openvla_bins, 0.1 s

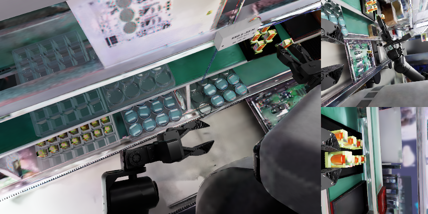R 475 -233 708, -30 -81 50, 95 -29 10, 31. L 150 84 570, 90 -18 40, 25 96 -13, 42. Camera 852, 0 -30 -95

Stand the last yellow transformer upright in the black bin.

128 128 128 128 128 128 48 128 128 128 128 128 128 115
